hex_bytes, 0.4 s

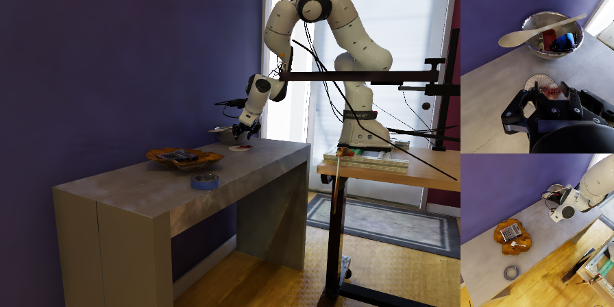R 61 279 1622, -22 76 61, 93 -2 37, 60. Camera 336, 0 22 98, 100 -1 0

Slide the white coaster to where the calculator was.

8087F97FF8027F180A4CD
